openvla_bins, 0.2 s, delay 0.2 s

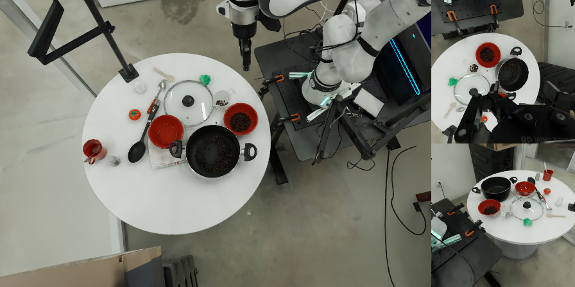R 98 -272 1051, 9 61 79, 3 79 -61, 83. Camera 1430, 0 -27 -96

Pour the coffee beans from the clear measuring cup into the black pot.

129 127 147 119 145 150 235
